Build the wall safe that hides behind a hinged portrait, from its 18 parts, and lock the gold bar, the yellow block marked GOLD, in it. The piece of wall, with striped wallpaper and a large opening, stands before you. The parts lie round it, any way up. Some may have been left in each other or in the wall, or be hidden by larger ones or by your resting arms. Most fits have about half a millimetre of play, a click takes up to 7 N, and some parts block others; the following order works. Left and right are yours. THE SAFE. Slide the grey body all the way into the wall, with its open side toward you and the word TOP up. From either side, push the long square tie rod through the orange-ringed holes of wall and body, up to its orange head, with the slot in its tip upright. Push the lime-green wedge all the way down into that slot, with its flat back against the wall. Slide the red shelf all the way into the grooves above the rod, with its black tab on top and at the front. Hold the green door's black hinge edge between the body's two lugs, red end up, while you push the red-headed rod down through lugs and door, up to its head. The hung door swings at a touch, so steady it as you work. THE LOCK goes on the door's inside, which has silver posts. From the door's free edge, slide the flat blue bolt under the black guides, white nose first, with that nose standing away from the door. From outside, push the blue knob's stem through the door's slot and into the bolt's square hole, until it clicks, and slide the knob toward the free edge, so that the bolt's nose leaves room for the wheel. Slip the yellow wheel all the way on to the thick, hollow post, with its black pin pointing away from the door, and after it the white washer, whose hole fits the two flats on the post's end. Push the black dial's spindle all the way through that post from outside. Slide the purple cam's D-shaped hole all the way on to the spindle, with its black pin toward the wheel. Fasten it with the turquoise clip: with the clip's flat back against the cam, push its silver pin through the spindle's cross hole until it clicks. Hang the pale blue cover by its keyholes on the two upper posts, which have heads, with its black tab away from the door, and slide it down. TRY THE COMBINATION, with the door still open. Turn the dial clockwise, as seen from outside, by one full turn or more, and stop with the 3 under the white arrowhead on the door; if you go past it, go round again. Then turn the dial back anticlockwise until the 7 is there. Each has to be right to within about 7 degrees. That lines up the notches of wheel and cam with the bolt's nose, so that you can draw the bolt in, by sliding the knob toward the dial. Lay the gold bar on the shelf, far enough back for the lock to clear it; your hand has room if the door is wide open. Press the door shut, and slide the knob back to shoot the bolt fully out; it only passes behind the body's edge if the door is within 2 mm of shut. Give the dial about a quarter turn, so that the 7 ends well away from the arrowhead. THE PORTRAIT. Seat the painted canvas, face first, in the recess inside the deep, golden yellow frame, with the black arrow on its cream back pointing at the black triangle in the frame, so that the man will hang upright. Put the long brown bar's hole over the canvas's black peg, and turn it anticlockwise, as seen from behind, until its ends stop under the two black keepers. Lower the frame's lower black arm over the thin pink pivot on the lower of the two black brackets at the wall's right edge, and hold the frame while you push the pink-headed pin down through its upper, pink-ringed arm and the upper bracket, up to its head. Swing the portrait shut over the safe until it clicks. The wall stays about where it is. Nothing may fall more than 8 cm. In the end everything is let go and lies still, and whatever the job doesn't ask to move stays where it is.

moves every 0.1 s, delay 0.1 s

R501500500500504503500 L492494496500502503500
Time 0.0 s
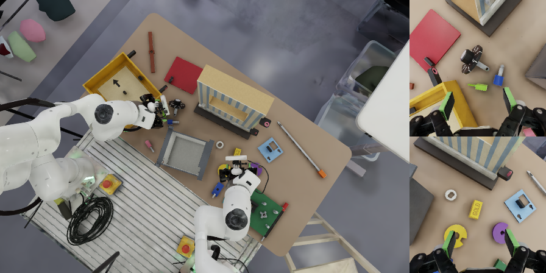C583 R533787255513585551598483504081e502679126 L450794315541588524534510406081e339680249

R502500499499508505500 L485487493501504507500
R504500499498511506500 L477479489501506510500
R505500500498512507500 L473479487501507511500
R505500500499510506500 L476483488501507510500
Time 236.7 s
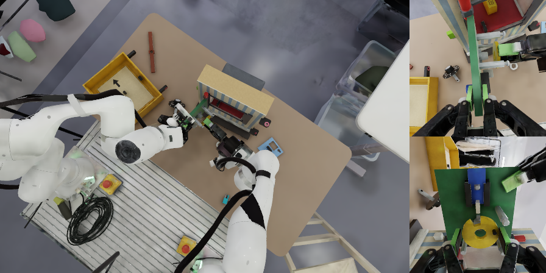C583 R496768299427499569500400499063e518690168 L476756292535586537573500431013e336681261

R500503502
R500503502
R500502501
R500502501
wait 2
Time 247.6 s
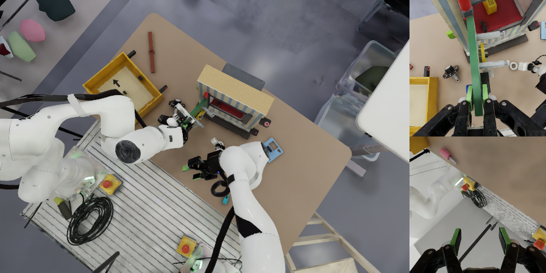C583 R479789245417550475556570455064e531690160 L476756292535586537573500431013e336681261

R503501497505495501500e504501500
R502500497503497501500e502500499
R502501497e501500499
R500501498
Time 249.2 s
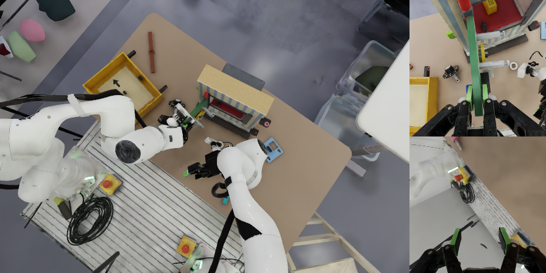C583 R481789242423555469561578488064e533690160 L476756292535586537573500431013e336681261

R506500497517484502500e506501497
R507500497517482502500e507501497
R509499497519480502500e507501496
R509497497520478502500e507501495
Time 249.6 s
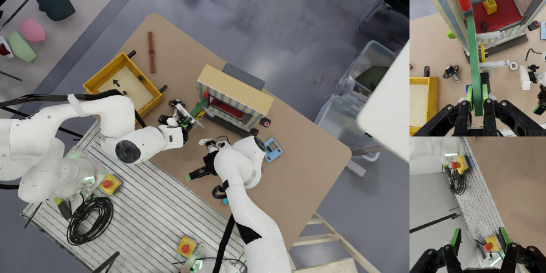C583 R484789241430562465557578524064e535691158 L476756292535586537573500431013e336681261

R510496498520478503500e507501494
R513496500520477503500e508501494
R514496500520475503500e509502494
R514494501521474502500e508501493
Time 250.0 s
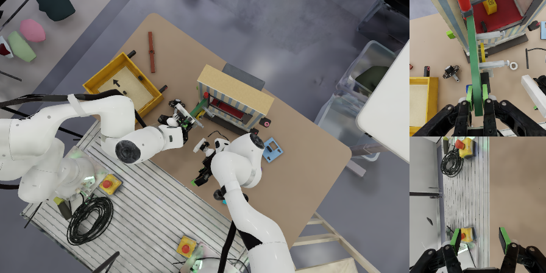C583 R488788240440571462538566564064e538691156 L476756292535586537573500431013e336681261

R515493503521473502500e507500491
R517492504521473502500e507500491
R518491505520472502500e508501491
R519489506520472501500e508500489
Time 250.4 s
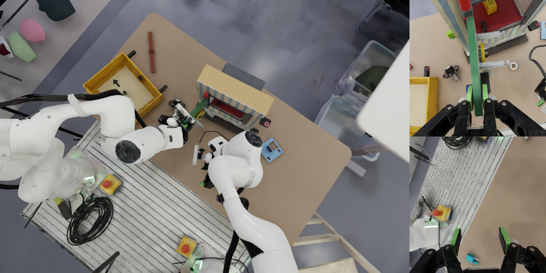C583 R495785242453581465503541591064e541691153 L476756292535586537573500431013e336681261

R519488507519472500500e507500490
R519487507518472500500e506500489
R520486508517472499500e506500489
R521484509516473498500e506500489
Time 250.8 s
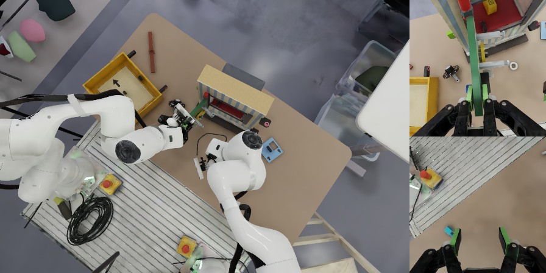C583 R504780245467590472462515591064e543691149 L476756292535586537573500431013e336681261

R521482509515473497500e505500489
R521482508514474497500e505500489
R520482508513475496500e505500489
R519482508511477496500e504500489
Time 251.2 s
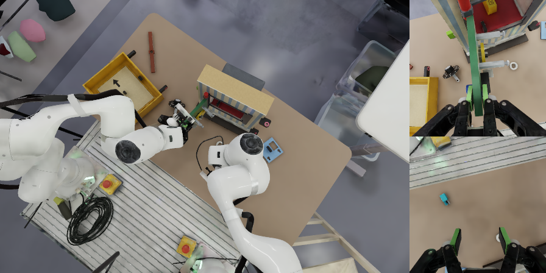C583 R513773250480596482429498570064e545691144 L476756292535586537573500431013e336681261

R517481508510478495500e503500491
R517481507509480495500e502500491
R516482506508482495500e502500490
R515484505507484495500e502500491
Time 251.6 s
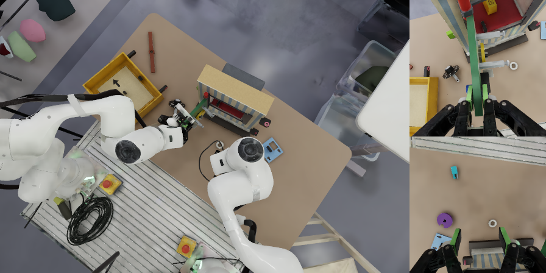C583 R520765253491599492410495544064e546691141 L476756292535586537573500431013e336681261

R512486504506486495500e502500493
R509488503504488496500e501500494
R507491502503491497500e501500496
R505492502502494498500e500500497
